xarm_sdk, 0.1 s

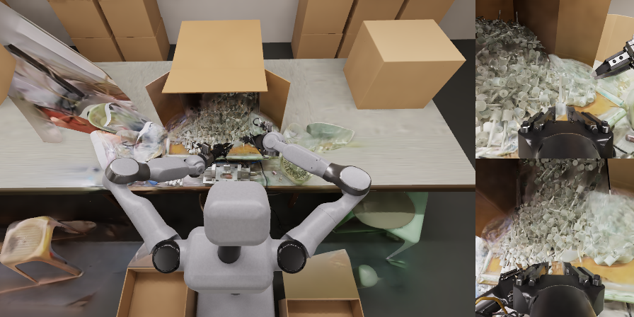R 621 -47 257, 56 47 -68, 17 -87 -46, 24. L 639 16 191, 71 -58 -40, -59 -80 10, 18. Camera -165 -46 1307, 54 2 -84, 1 -100 -2
right.set_servo_cartesian([620.7, -47.3, 257.5, -145.8, -34.3, -10.1])
right.set_gripper_position(237)
left.set_servo_cartesian([639.1, 15.5, 191.1, 165.7, -65.3, -23.4])
left.set_gripper_position(179)

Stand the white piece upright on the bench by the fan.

right.set_servo_cartesian([635.9, -38.1, 246.1, -145.0, -32.9, -10.5])
right.set_gripper_position(244)
left.set_servo_cartesian([637.4, 1.2, 190.8, 165.2, -66.1, -23.4])
left.set_gripper_position(133)
